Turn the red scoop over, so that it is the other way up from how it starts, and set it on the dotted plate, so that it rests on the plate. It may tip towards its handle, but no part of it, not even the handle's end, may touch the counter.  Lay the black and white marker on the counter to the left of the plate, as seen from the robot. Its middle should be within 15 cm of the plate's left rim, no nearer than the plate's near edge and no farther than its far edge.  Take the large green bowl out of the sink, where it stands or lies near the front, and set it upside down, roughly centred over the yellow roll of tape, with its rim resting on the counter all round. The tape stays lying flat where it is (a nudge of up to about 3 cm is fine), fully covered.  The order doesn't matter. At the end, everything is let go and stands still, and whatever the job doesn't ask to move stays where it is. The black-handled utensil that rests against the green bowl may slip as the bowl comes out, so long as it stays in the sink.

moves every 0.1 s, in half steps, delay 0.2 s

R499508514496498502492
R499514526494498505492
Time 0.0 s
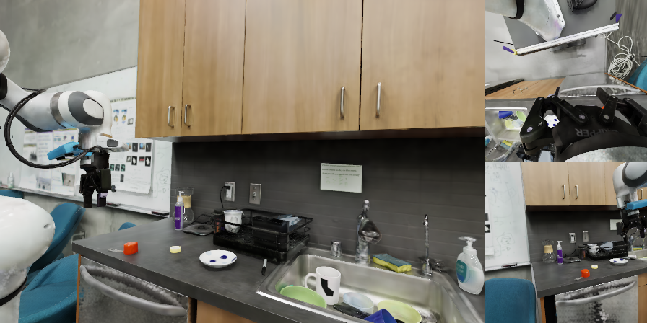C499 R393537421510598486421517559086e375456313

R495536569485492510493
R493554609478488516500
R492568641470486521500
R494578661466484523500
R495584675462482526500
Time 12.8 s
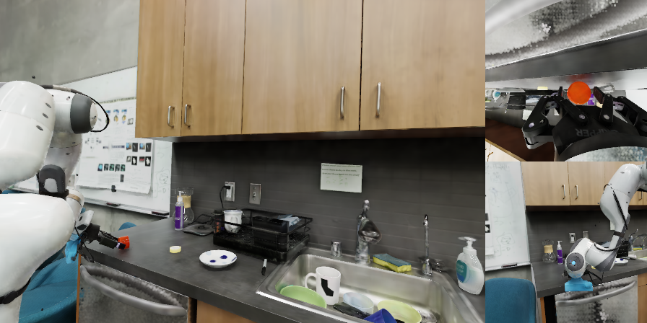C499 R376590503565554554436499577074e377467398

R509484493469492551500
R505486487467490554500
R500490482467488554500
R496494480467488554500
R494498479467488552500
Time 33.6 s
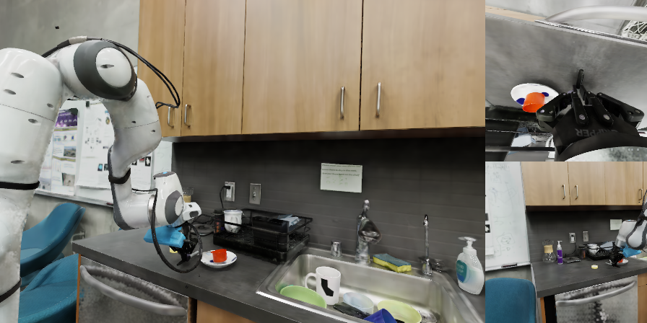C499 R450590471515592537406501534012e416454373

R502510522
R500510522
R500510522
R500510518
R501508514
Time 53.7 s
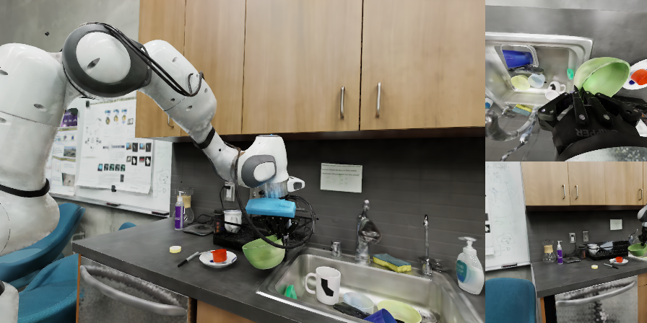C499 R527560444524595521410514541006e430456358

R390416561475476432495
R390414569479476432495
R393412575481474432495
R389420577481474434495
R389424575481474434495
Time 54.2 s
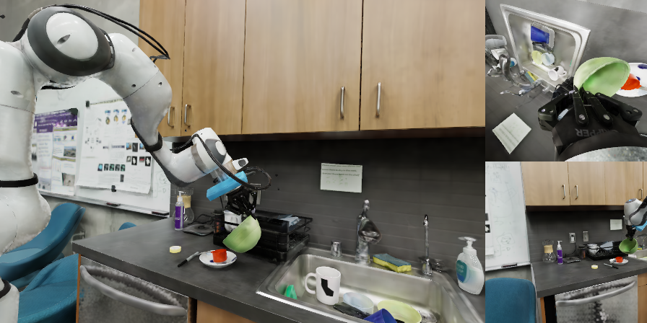C499 R508546459556582513418553521006e411450362

R385442574485476431495
R380460570489474431495
R372488567495474430495
R368510563501472430495
R366524564503470431495
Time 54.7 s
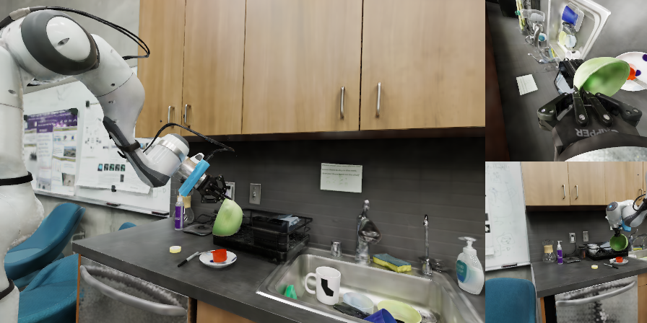C499 R484534476585549519450587499006e401449365

R364536570506468435495
R363542576506466437495
R359548582506464437495
R363558582506466443495
R367568582505468449495
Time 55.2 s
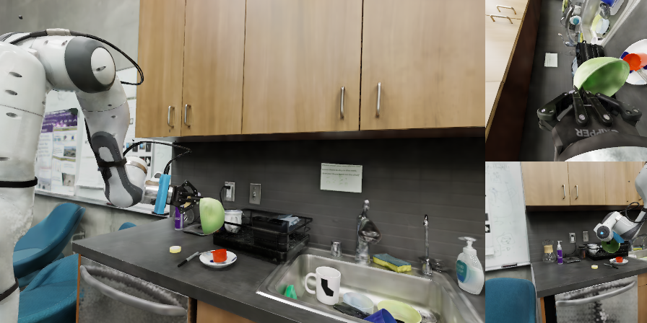C499 R462535486594510533492599492006e405452373

R383586574506474459495
R396596571505478467495
R414602567506484477495
R426604564505488485495
R441594556505490489495
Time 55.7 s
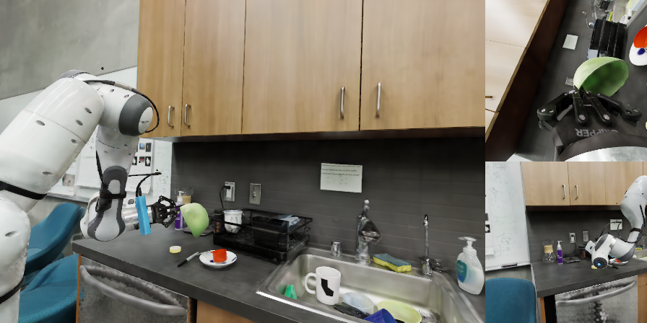C499 R438548497585480548526597494006e416468396

R452582547505492493495
R466562538506492495495
R475546529506492497495
R480530522506492497495
R484520520506492497495
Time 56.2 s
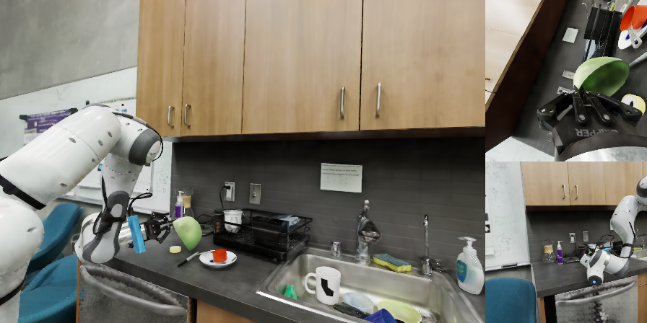C499 R432562502584477550530595494006e416482409

R483518516506492499495
R483518516504492500495
R481518514504492502495
R481516514504490502495
R481516514504490502495
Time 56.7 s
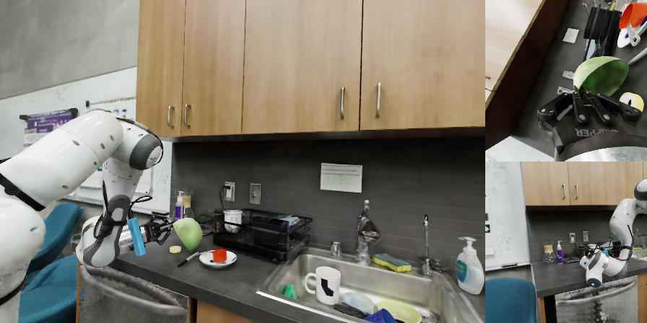C499 R432563503584475549531595495006e416485411

R481516514504490502495
R483516512504492502495
R489512509502494502495
R495510507
R498508502
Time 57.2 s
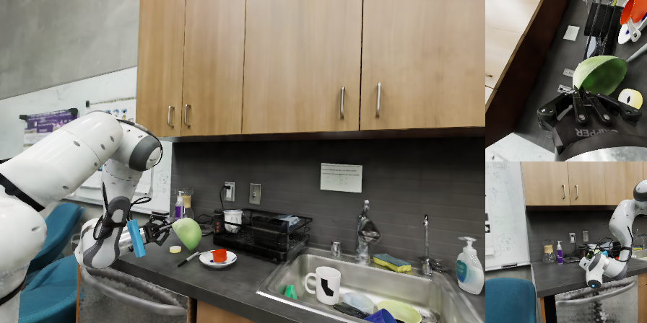C499 R430564504582474551532595497006e415485412

R500508502
R500508500
R500508500
R496508498501498506495
R493508495501498510495
R491508489501496514495
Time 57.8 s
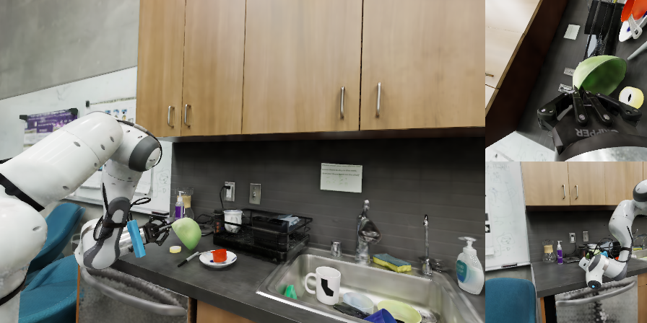C499 R430564505582474551532595498006e415486412

R488510483502496520495
R486512477501494530514
R487514471500494536500
R489516467494494545508
R494500462492496543500
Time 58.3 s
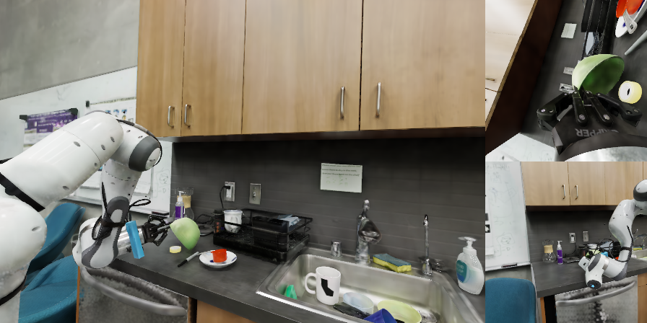C499 R428566505582478553524597503011e415485412

R497492466488498545500
R493504467485498550504
R488518465483498552508
R486532463481496552509
R494524464482498546514
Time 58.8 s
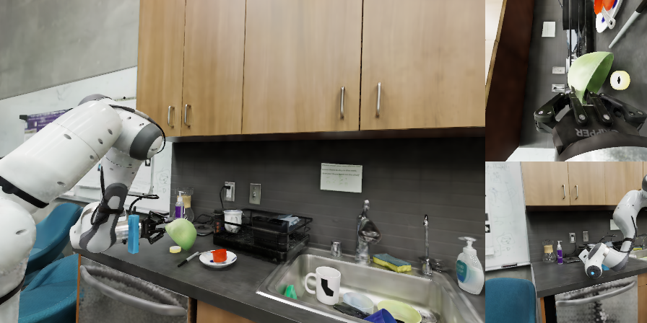C499 R426567504584502555497600501023e419477404

R507514467482500542510
R509518469484500540521
R513510471485500532512
R507512469488500523529
R501512470489500515519
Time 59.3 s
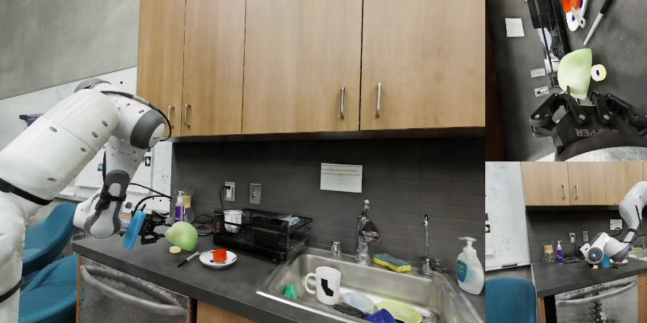C499 R425574503577532555466594493046e423470396

R491510471491500509531
R485510471491500507522
R481506472492500505515
R477504472492500505506
R469492471492502505500
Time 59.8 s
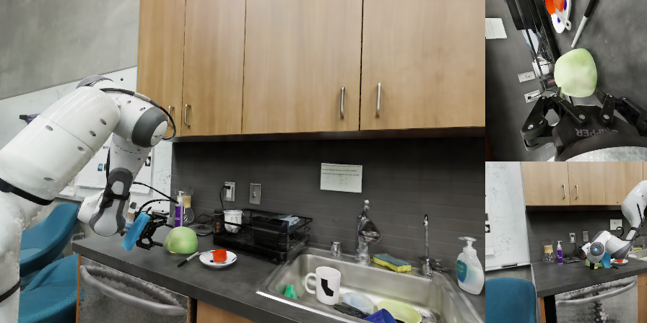C499 R424579502572544554454588489083e426469393

R463482470492502503500
R450466467494500503500
R444454465494500501500
R442428460494500499500
R442402458495498494500
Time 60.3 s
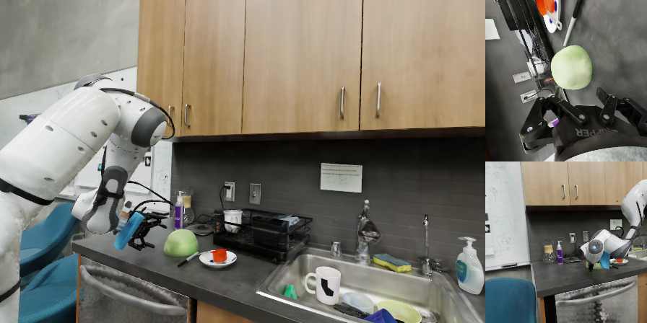C499 R415579500569550552448585488085e424468392

R451386457495498490500
R463382455495496486500
R482404458492496485500
R496426460492496485500
R508456463492498485500
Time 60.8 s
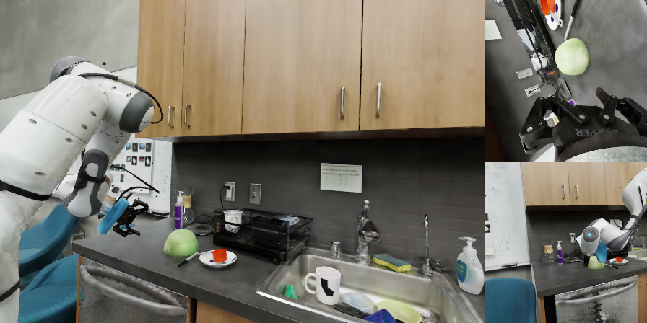C499 R403565498568552553445583490085e418461387

R515476466491498487500
R517488468491498487500
R515492472491498489500
R513492473491498489500
R512490475491498489500
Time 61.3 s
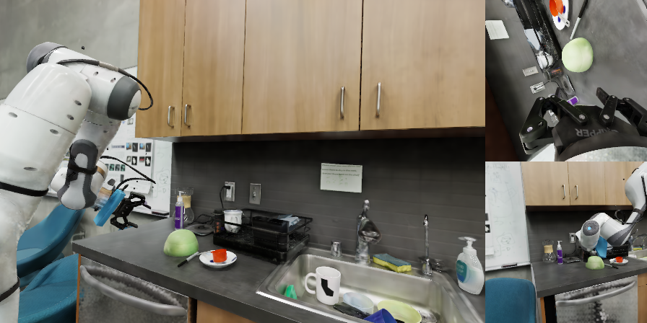C499 R401559497568550553446584490085e412457381

R510488477493498491500
R507488485495498492500
R505490491
R504492498
hold
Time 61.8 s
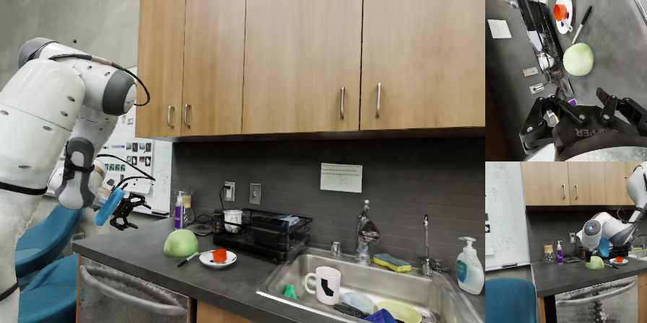C499 R403558494570550552450585486085e410455379

hold
R498504504
R498504502
R498504502
R498504502
R498504502
R498504502
R498504502
R498504502
R498504502
R498502502
hold
